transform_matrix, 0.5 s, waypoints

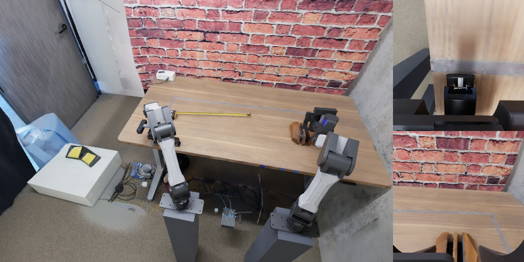R 515 -356 145, 98 -3 -20, -2 -100 6, 72. L 342 418 13, -1 -8 -100, 100 1 -1, 34. Camera -404 101 946, 67 13 -73, 19 -98 0
right matrix: 0.202 -0.018 0.979 0.515 0.056 -0.998 -0.030 -0.356 0.978 0.061 -0.200 0.145; gripper: 0.072
left matrix: -0.007 1.000 -0.014 0.342 0.997 0.006 -0.079 0.418 -0.079 -0.014 -0.997 0.013; gripper: 0.034

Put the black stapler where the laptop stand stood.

right matrix: 0.141 -0.022 0.990 0.516 0.075 -0.997 -0.033 -0.355 0.987 0.079 -0.139 0.177; gripper: 0.074
left matrix: -0.003 1.000 -0.005 0.343 0.997 0.003 -0.078 0.421 -0.078 -0.005 -0.997 0.011; gripper: 0.000
